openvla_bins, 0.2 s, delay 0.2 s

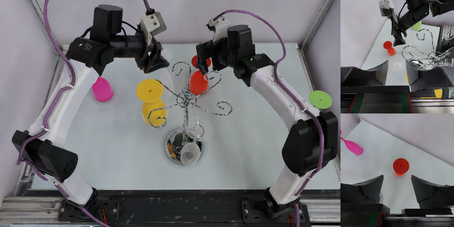R 132 -187 924, -44 -37 81, 86 -43 27, 84. L -21 -167 775, 86 -12 50, 35 85 -40, 51. Camera 941, -3 -51 -86

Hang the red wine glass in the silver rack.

128 131 135 128 129 128 255 128 128 127 128 128 128 30
